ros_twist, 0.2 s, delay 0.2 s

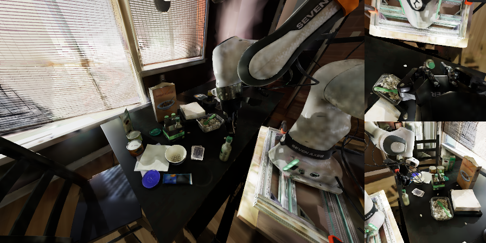R 238 76 207, -29 -3 -96, -13 99 1, 51. Camera 193 497 541, 50 -63 -59, -80 -60 -4

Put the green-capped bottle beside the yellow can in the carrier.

twist: {linear: {x: 0.000, y: 0.000, z: -0.002}, angular: {x: 0.00, y: 0.00, z: 0.00}}
gripper: {position: 0.050}
